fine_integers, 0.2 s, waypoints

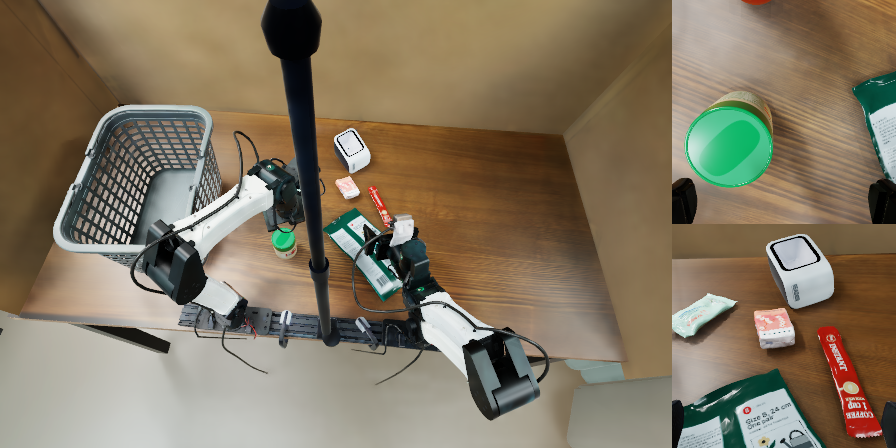R 267 -133 126, 89 37 -28, 34 -93 -15, 99. L 241 113 163, 20 -1 -98, 36 -93 8, 78. Camera -194 -28 988, 47 3 -88, 9 -100 2
26654,-13282,12577,-22590,-2690,-16488,9850,24090,11336,16345,30288,5751,3058,7833

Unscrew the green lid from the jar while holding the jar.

24385,-6890,10500,-22247,-5194,-15657,9826,21617,14574,14991,29374,5849,2718,7957
